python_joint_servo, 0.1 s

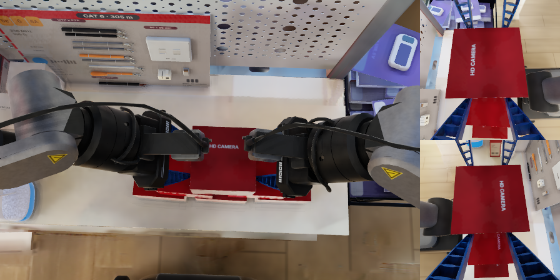R joints -61 -79 45 -124 74 -64 58, 310 -91 257, 1 55 -83, 100 -1 0, 51. L joints -74 73 -60 -122 -72 -53 -61, 310 36 255, 0 -62 -79, -100 -1 1, 51. Camera 198 -8 994, 19 1 -98, 4 -100 0
right.servo_j([-1.064, -1.379, 0.794, -2.160, 1.288, -1.110, 1.011])
right.gripper.move(0.051)
left.servo_j([-1.286, 1.274, -1.055, -2.128, -1.255, -0.917, -1.057])
left.gripper.move(0.051)

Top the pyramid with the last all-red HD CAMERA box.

right.servo_j([-1.055, -1.372, 0.794, -2.169, 1.290, -1.089, 1.013])
right.gripper.move(0.050)
left.servo_j([-1.280, 1.263, -1.053, -2.137, -1.263, -0.892, -1.062])
left.gripper.move(0.050)
